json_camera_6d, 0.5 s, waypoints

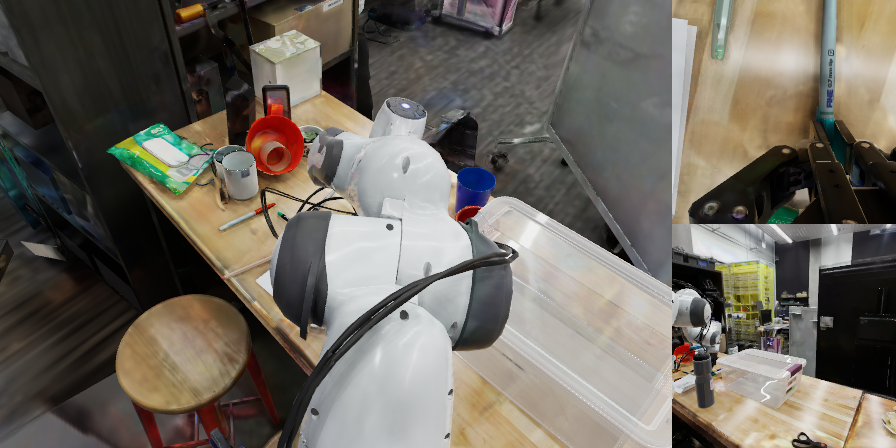R 54 10 1104, -19 59 79, 57 -59 58, 12. Camera 807, 0 -70 -71
{"arm": {"position": [0.054, 0.010, 1.104], "rotation": [-0.801, -0.554, 0.226, 0.568, -0.587, 0.577], "gripper": 0.012}}

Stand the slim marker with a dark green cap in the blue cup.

{"arm": {"position": [0.091, -0.077, 1.035], "rotation": [-0.929, -0.080, 0.362, 0.271, -0.813, 0.516], "gripper": 0.000}}
